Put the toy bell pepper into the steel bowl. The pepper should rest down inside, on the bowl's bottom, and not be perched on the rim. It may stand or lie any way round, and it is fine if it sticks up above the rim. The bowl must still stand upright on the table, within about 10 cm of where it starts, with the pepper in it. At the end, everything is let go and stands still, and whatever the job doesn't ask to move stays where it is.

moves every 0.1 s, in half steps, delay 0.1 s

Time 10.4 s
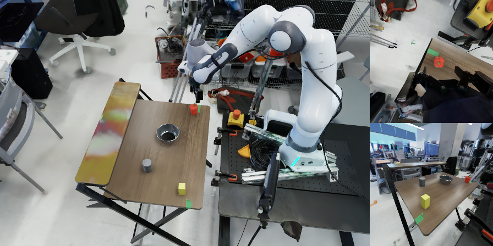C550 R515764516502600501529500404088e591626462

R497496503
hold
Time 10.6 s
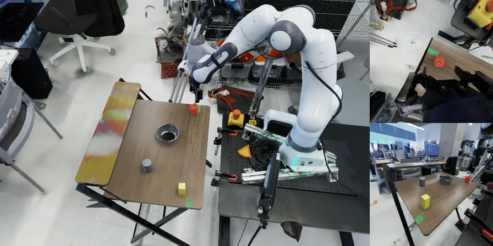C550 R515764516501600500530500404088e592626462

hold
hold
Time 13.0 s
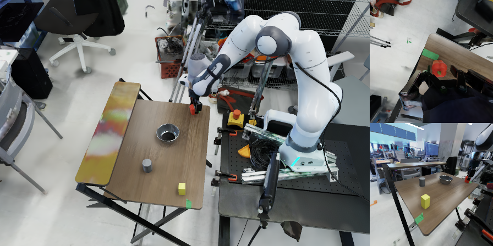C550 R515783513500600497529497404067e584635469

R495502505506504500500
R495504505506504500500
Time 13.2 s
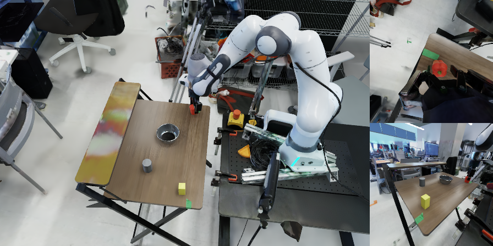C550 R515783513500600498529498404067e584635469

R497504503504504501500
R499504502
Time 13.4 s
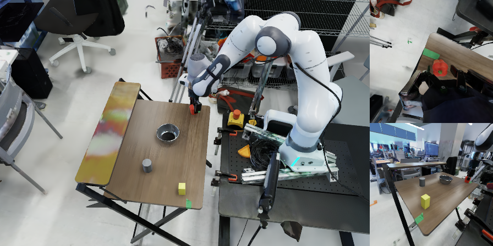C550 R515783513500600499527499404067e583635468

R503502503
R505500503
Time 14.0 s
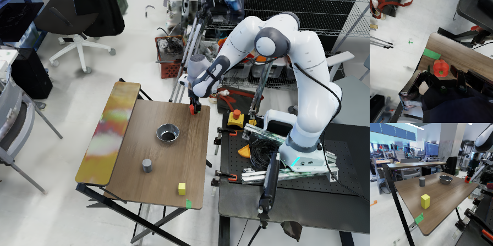C550 R515784514500600500527500404067e583636468

R501498498500500500460
R501498498500500500460
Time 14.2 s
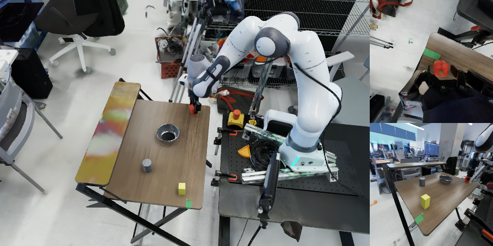C550 R515784514500600500527500404065e583636468

R501498498500500500460
R501498498500500500460
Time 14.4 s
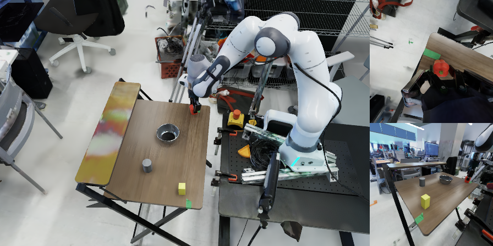C550 R515784514500600500527500404049e583636468

R501498498500500500460
R501500498499500498460
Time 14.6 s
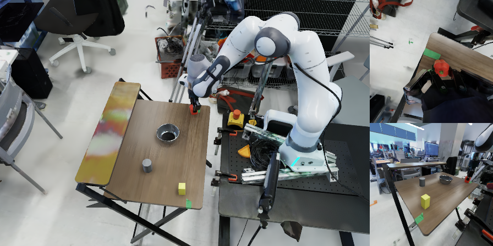C550 R514784514500600500527500404042e583636468

R494470487499500498460
R485440477500500500460
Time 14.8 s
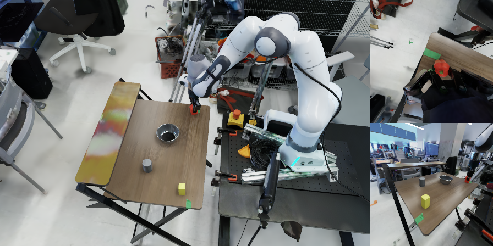C550 R514784514500600500527500404041e583635468

R462414446
R444398418
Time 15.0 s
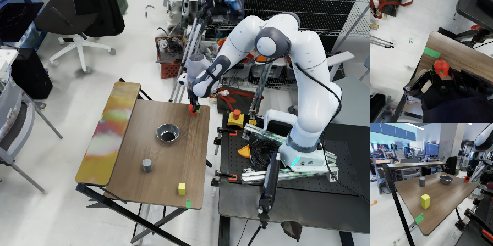C550 R513781513499600501526501404041e583634467

R440408405
R444428406
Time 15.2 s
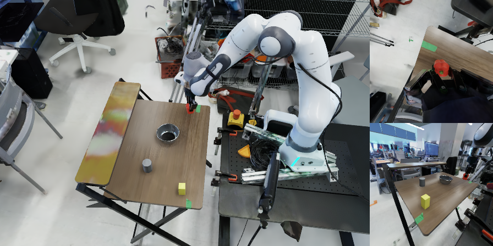C550 R507775507499600501526501404041e584632463

R451448414
R470468444
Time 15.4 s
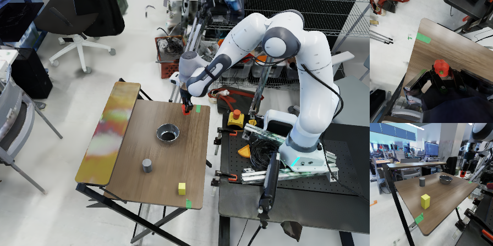C550 R502770500498600501527501404041e585629459

R468474447
R460476447
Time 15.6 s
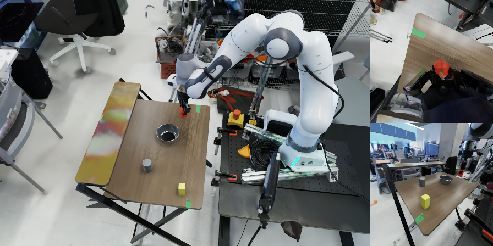C550 R499768494498600501527501404041e584629457

R449474437
R456476448
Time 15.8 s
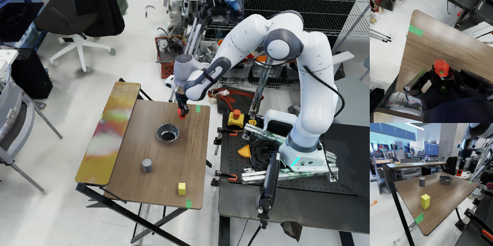C550 R497767490498600501527501404042e584628455

R451480443
R451486443
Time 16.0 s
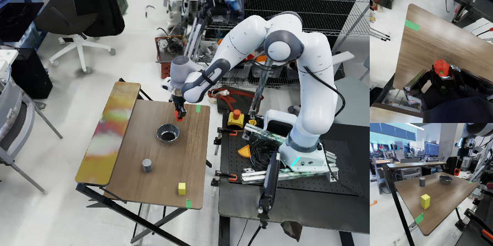C550 R493766485498600501527501404042e583628454

R449490444
R448494448
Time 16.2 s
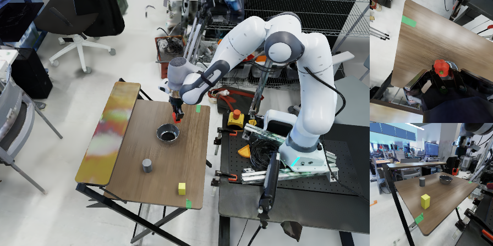C550 R490764481498600501527501404042e582628452

R462498467
R466504476
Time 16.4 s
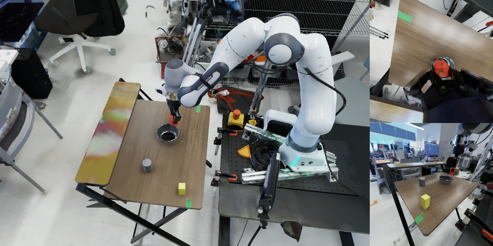C550 R487764477498600501527501404042e581629451

R472506481
R472506481
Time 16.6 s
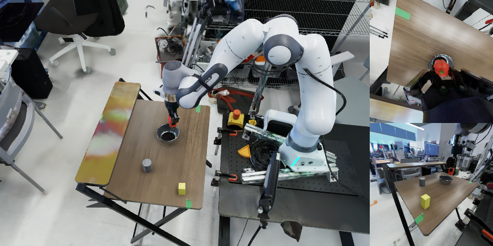C550 R485764475498600501527501404042e580630450

R471504479
R474504480
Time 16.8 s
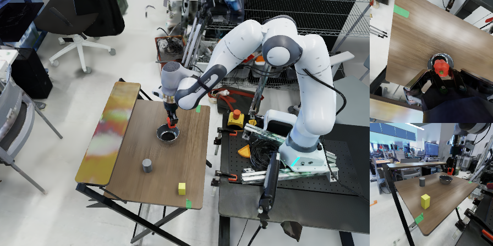C550 R484764473498600501526501404042e579630450

R476502482
R477502484
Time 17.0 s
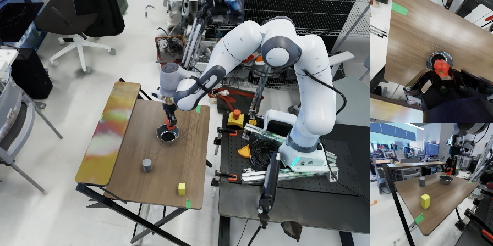C550 R483765472498600501526501404042e578631450

R479502483
R479502485
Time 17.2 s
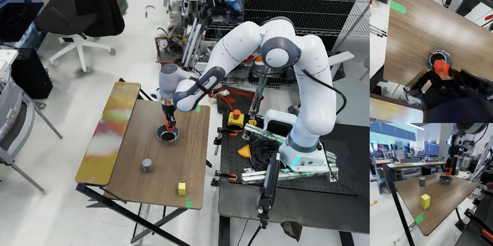C550 R482765471498600501526501404042e578631449

R483502490
R486502496
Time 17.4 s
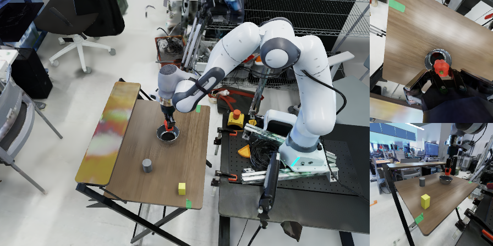C550 R481765470498600501526501404042e577631449

R489500499
R491500498
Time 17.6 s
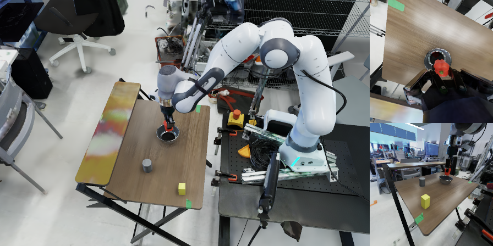C550 R481765469498600501526501404042e577632449

R491500498
R491500498
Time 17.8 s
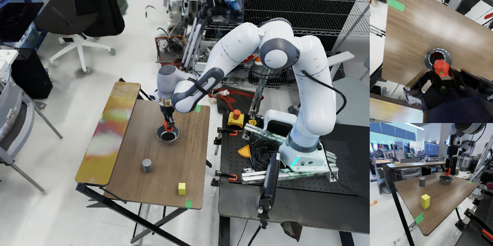C550 R480765469499600501526501404042e577632449

R493500498
R496502499
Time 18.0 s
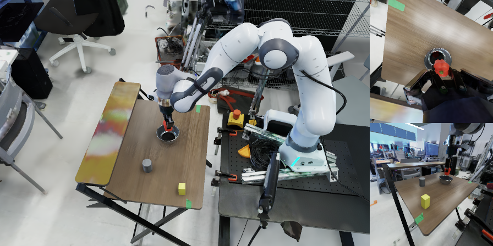C550 R480765469499600501527501404042e576632449

hold
hold
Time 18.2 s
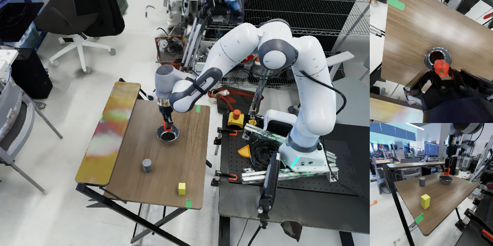C550 R479765469500600500527500404042e576633449

hold
hold
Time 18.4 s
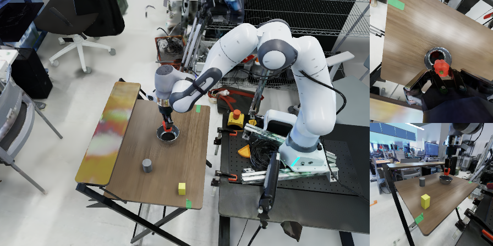C550 R479766469500600500527500404042e576633449

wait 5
R504526501
R504548501
R505564503
R501562504
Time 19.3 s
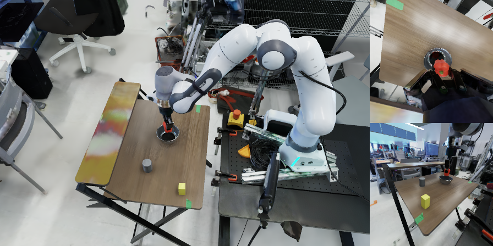C550 R480768469501600500527500404042e575634450

R498558507
R496548509
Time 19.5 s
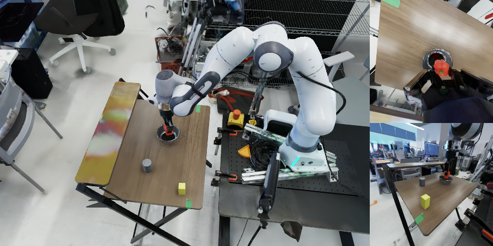C550 R481773468502600499527499404042e573636450

R494538510
R493532510
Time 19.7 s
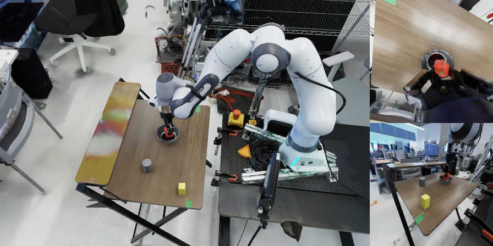C550 R481776468502600499527499404042e572638451

R491528511
R491524511
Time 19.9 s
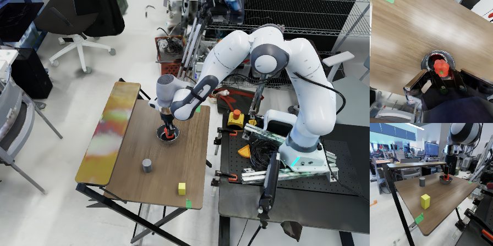C550 R481778468502600499527499404041e571639451

R491524511
R491524511
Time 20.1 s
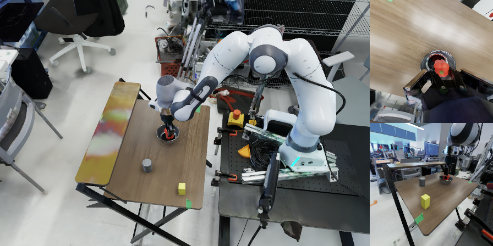C550 R481780468502600499527499404041e570640451

R491522511
R491518511
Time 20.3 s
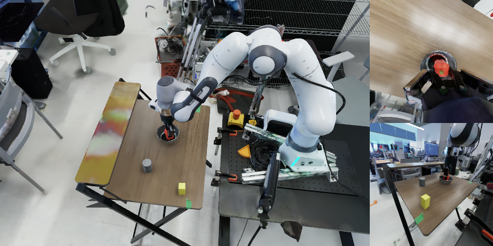C550 R481781468502600499527499404041e570640452

R491512511
R490508509
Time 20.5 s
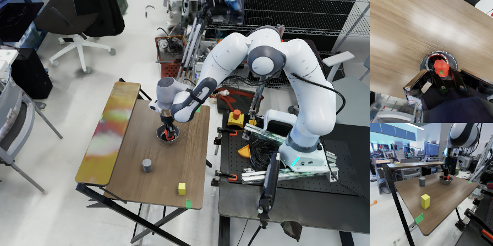C550 R481782468502600499527499404041e569641452

R490506509
R494506508
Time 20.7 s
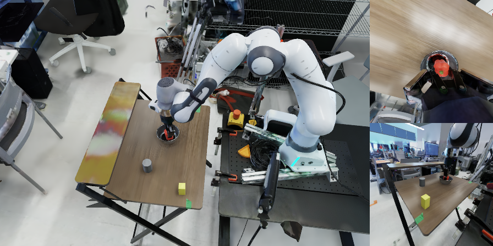C550 R481782469501600499527499404041e569641452

R497506505
R499504502
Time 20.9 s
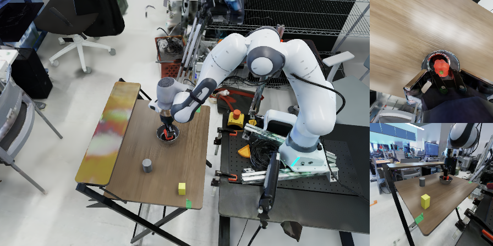C550 R480782469500600500527500404041e569641452

hold
hold
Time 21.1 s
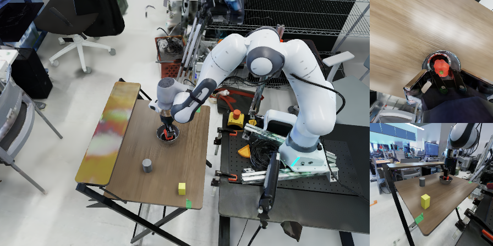C550 R480783470500600500526500404041e569642452

hold
hold
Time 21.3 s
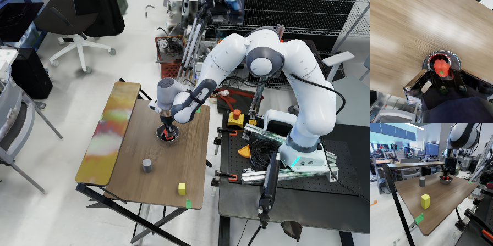C550 R480783470500600500527500404041e569642452

hold
hold
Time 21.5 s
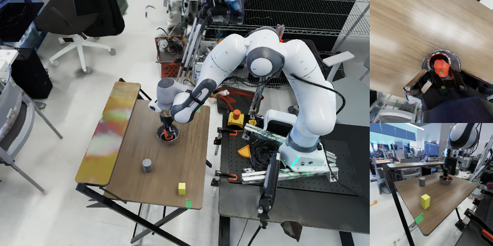C550 R480783470500600500527500404041e569642452

R502498499499500498520
R502496499499500498520
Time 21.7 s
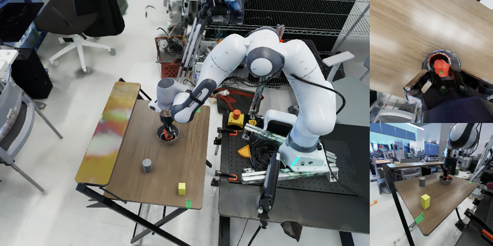C550 R480783470500600500527500404041e569642452

R502490499499500498520
R502486499499500498513
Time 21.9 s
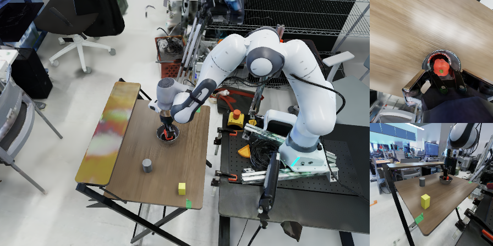C550 R480783470500600500527500404053e569642452

R504448499499500498510
R505410496499500498506
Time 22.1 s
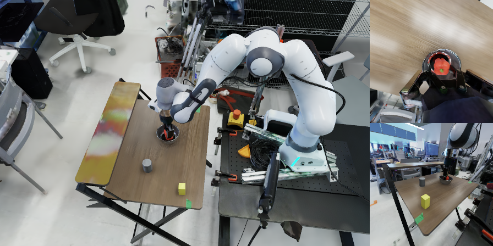C550 R479782470499600500527501404062e569641452

R509368495499500498525
R512338492497500497521
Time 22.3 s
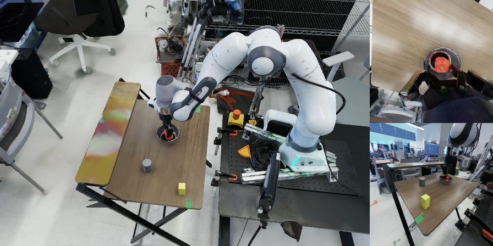C550 R478778471499600501527501404069e570639451

R518372489497500497518
R521418486495500497509
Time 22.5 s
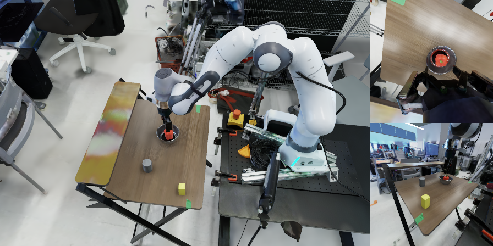C550 R477767471499600502527502404083e574635450

R523466485495500497500
R525496485493500498500
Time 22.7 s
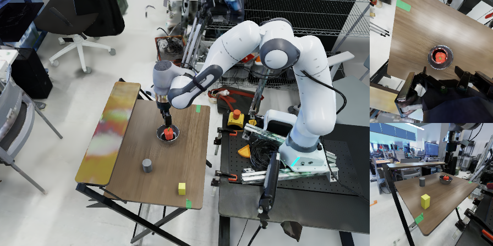C550 R477759472499600503527503404088e577632449

R524506483493500496500
R520504484493500498500
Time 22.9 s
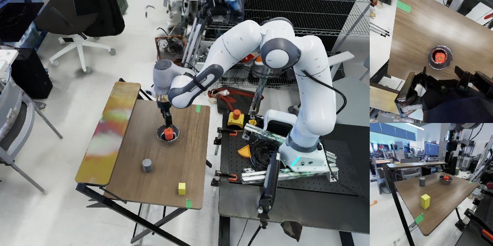C550 R478759471499600503527503404088e577631449

R515498487494500500500
R510494493
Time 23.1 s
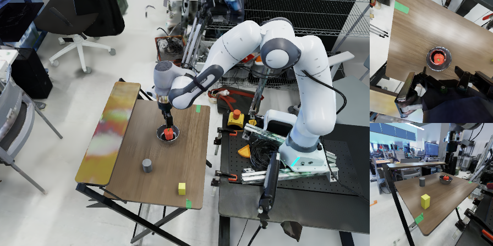C550 R479760470500600502526501404088e578631449

R508490498
R504490501
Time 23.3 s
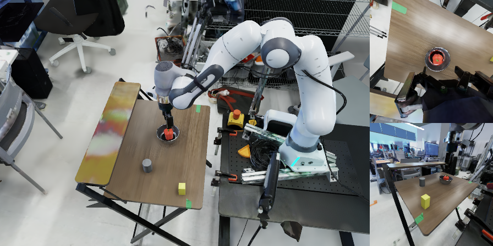C550 R480761469500600500526500403088e578631449

R502492501
hold
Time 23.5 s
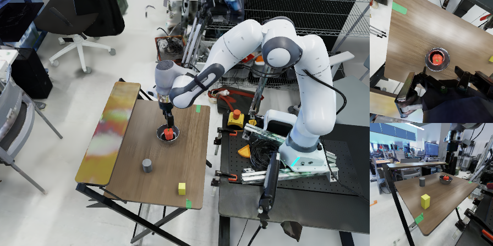C550 R480760470500600500526500403088e579630449

hold
hold
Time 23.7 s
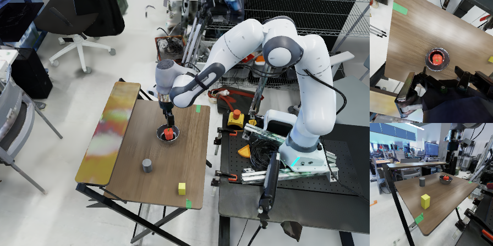C550 R480759470500600500527500404088e579630449

R498504499
R496504501
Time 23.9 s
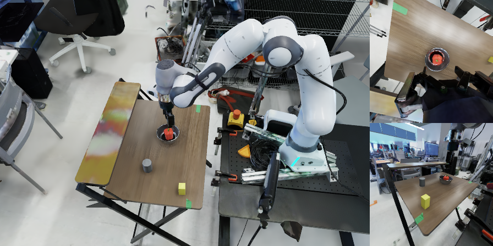C550 R480759470500600500527500404088e579630449

R496502501
R496502501
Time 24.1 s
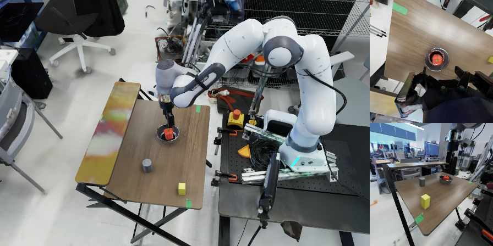C550 R480759469500600500527500404088e579630449

R496502501
R496502501
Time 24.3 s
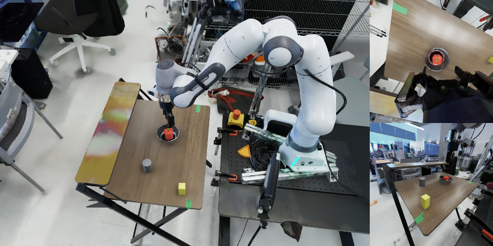C550 R480759469500600500527500404088e579630449

R496502501
R496502501
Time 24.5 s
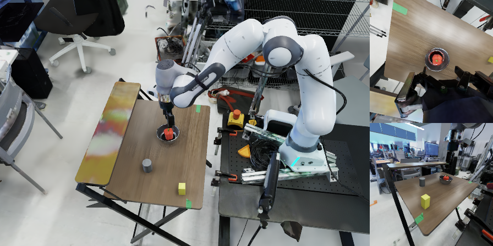C550 R480759469500600500527500404088e579630449

R496502501
R496502501
